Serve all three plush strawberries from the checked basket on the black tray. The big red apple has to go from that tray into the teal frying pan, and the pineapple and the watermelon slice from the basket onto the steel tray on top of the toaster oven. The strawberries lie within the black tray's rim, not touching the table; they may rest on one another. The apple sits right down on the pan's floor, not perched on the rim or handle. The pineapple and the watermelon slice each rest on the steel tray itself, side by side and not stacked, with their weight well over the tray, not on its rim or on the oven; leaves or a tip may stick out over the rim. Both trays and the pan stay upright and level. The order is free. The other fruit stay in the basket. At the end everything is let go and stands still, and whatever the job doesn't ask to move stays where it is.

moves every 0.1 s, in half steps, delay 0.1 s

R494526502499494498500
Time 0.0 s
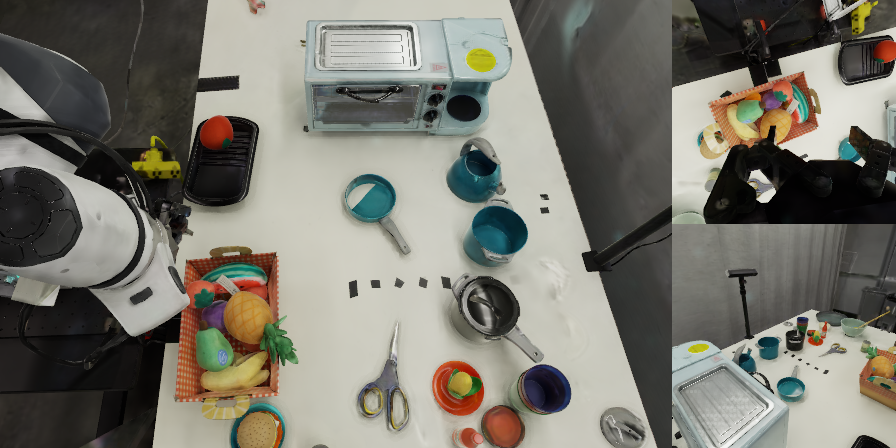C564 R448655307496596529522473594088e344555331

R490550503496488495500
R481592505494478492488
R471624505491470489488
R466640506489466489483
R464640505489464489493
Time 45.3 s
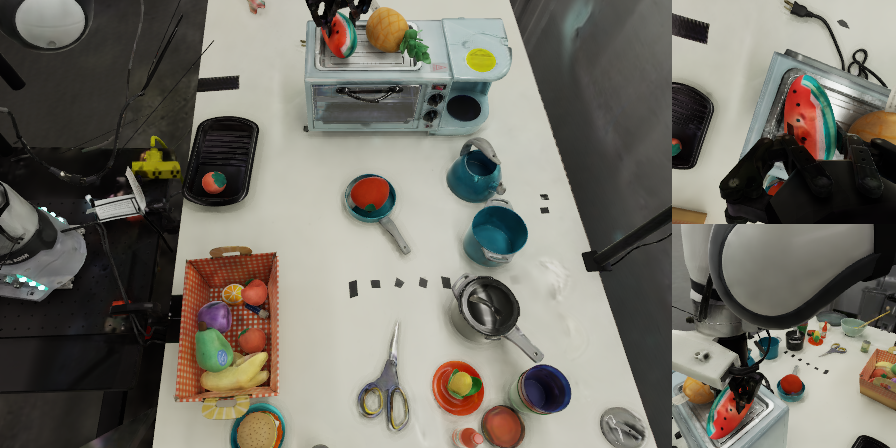C564 R507674449501600509594496535050e412586371

R506510495
R502506496
hold
hold
R497496500
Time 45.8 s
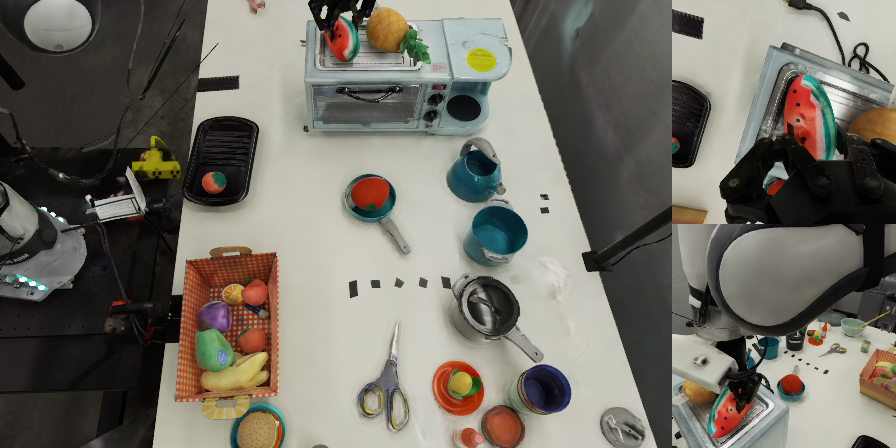C564 R508676449501600507594496534049e413587372

R497496500
hold
hold
hold
R499498498500500500517
R499498498500500500517
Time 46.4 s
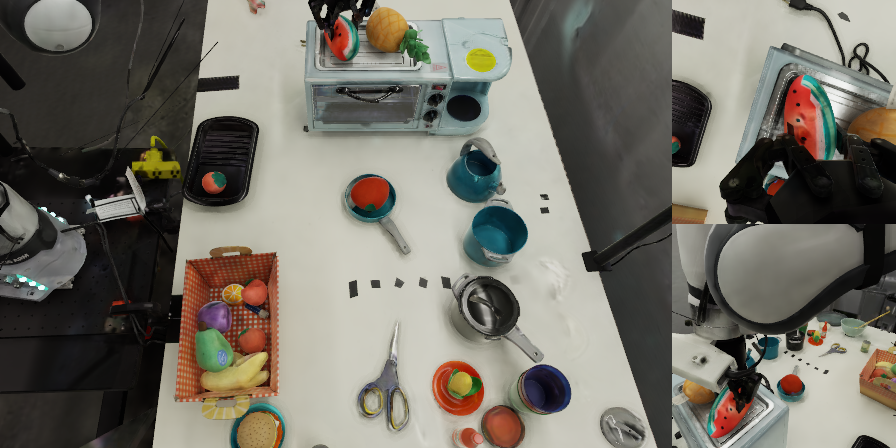C564 R508676449501600507594496535049e413587372

R499496498500500500517
R499494498500500500512
R496468491
R493440485
R477450434503486498500
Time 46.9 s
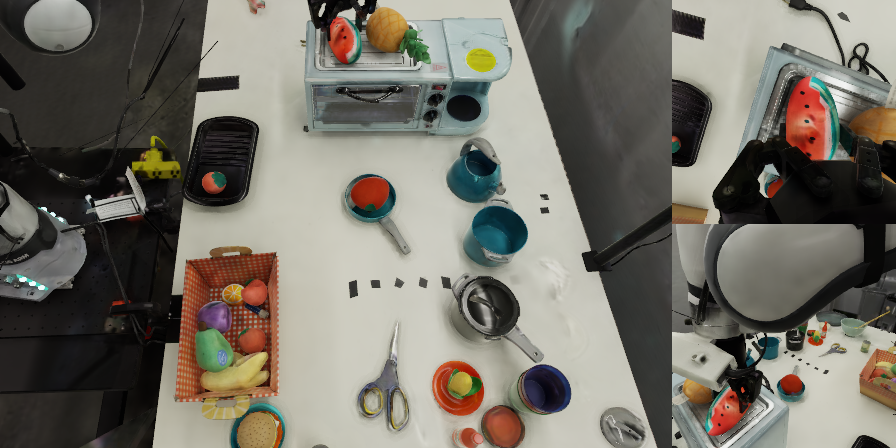C564 R508674448501600507594496534066e412586371

R462470388508474494500
R444502344510462493500
R430522319514458492500
R414532312515456493500
R403534314517456492500
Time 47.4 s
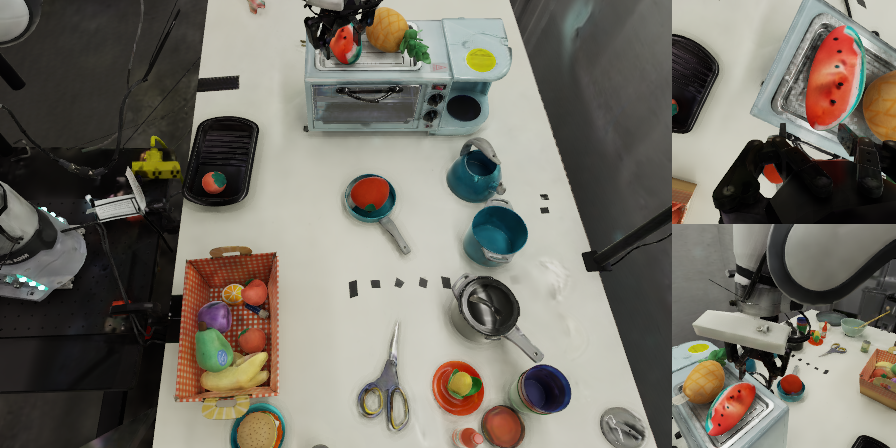C564 R506672428504599509587492549066e405574361

R400532320517454489500
R402530326516454488500
R405530326515454486500
R410528327516456485500
R415528326516456485500
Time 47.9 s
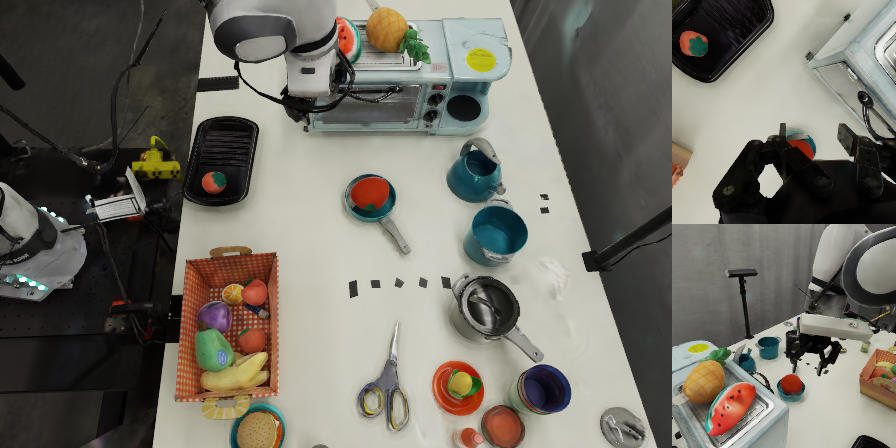C564 R494679395503598518570485570066e392562348

R421528324515456483500
R425528326514458482500
R427528329514458482500
R428528331513458480500
R431528331513458480500
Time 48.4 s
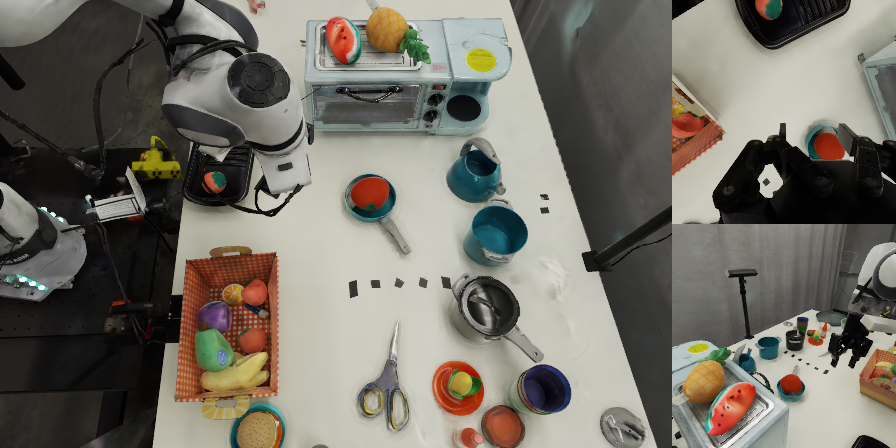C564 R483685362502596528547475585066e382558340

R431528334512458483500
R431528337513456485500
R433528340513456485495
R436528340515456483495
R445530356513460485500
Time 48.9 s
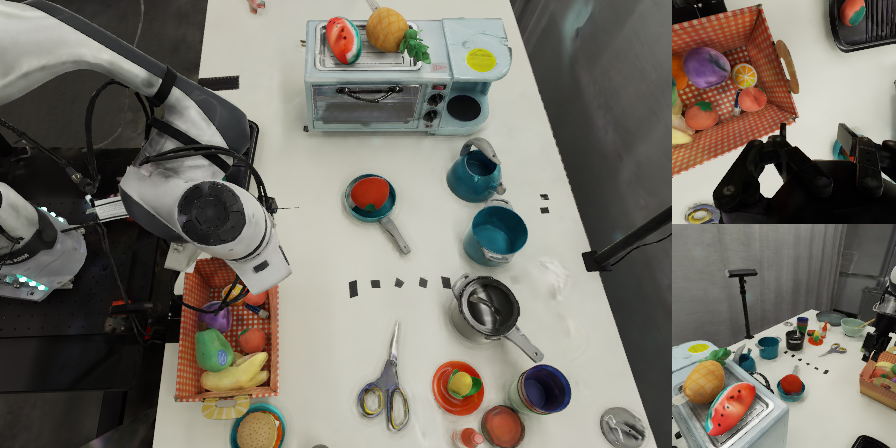C564 R471691329501594534521466592063e380557333

R453532370513464487500
R471526406510474490500
R486520435508480491500
R497514467505488494500
R503508485504492495500
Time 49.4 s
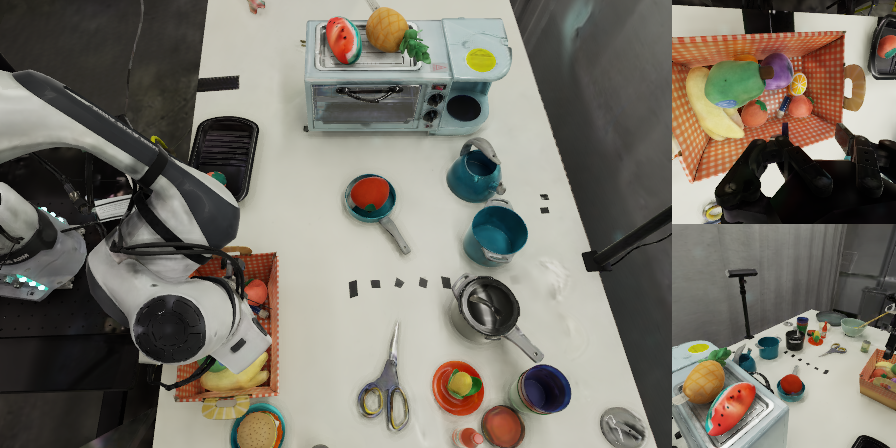C564 R463695308499592539503461592061e383558327

R505504494504496495500
R505502496504496495500
R502500496504498495500
R502502496
hold
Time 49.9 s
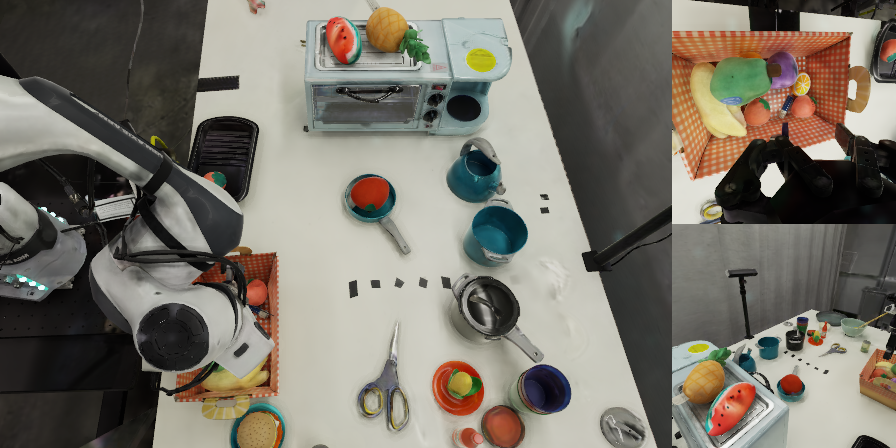C564 R463696307498592540500460592061e384559327

hold
hold
hold
R501500504
hold
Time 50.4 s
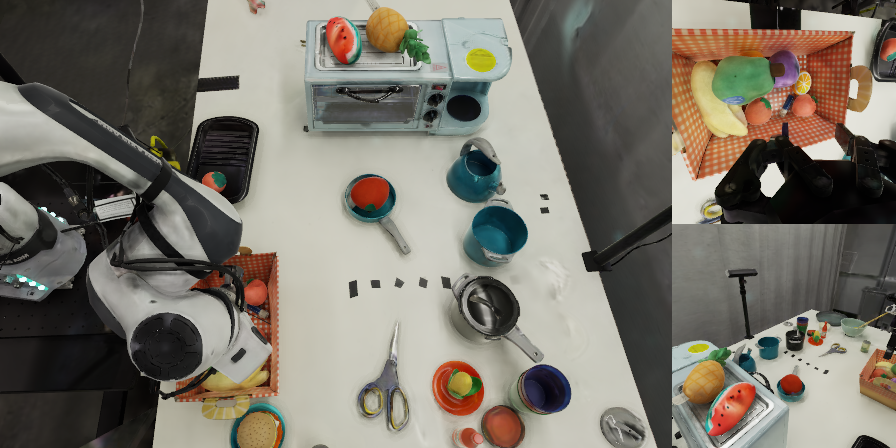C564 R463696306500591541499459591061e385559326

hold
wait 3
R500524510497500500500
R501550522
R501582534493500500500
R500606543490500500500
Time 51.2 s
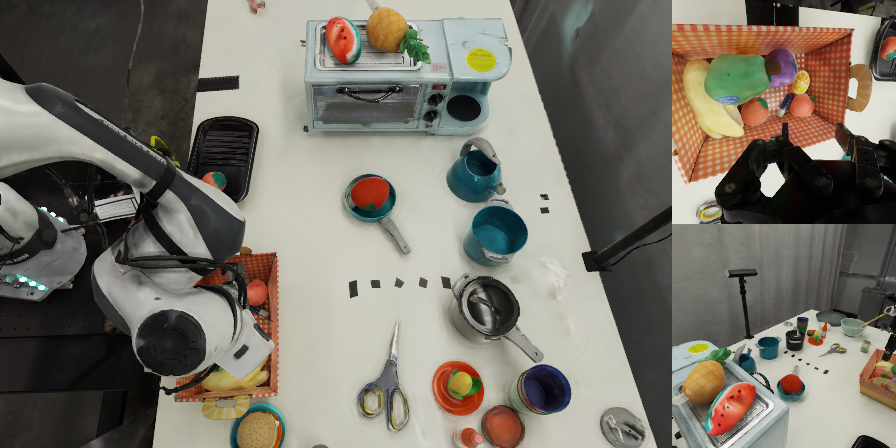C564 R464699308500591541499459591061e387560326

R500616546488498501500
R500616546488498501500
R498596534490498500500
R500578523492498499500
R500560513493498498500
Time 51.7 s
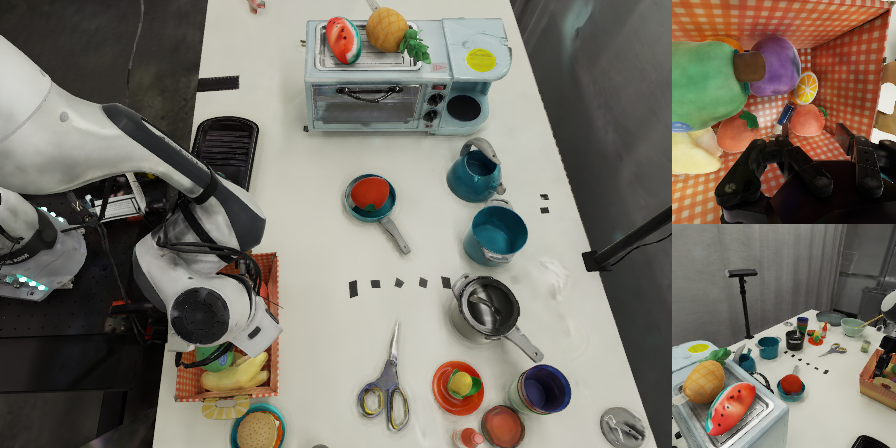C564 R464717317499592538500462592061e398565327

R502548509495498496500
R504530502495498496500
R506518498495498496500
R506508495
R506508495
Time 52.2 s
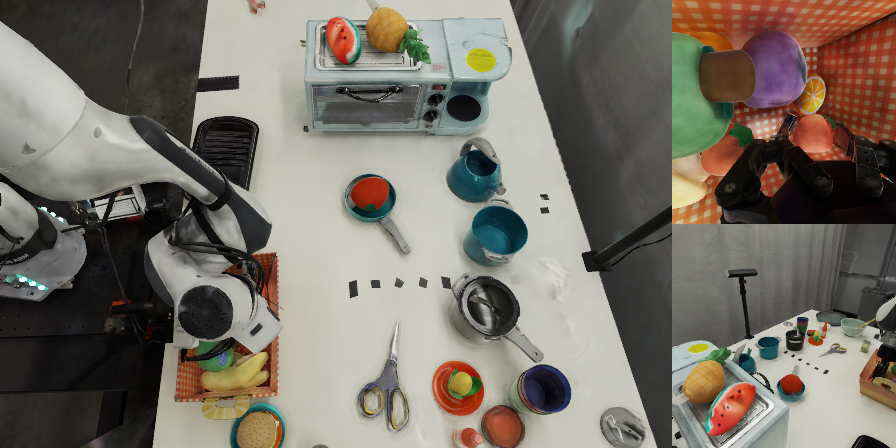C564 R463724319499593538500462593061e403568327

R505508496
R504508495
R503506498494498499460
R502506499497500500460
R500504500498500501460
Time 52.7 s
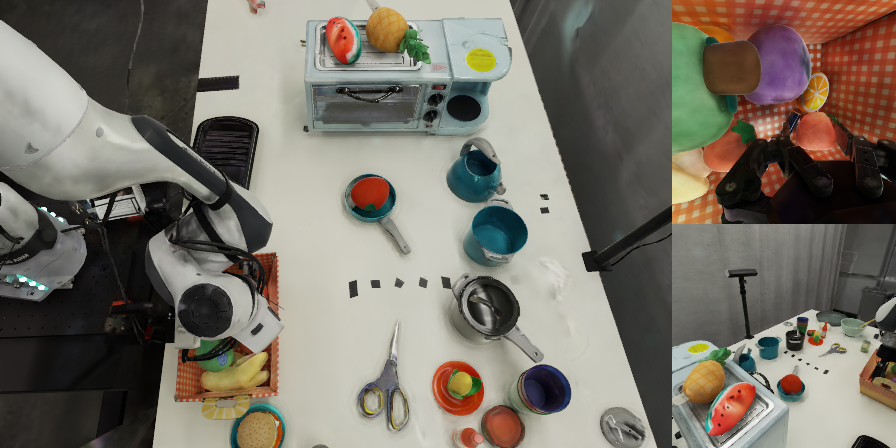C564 R464724319500593536499464593054e403568327

R496504501500500503460
R495504504500500503460
R494504502500500503469
R493504500500500503472
R493504500500500503472
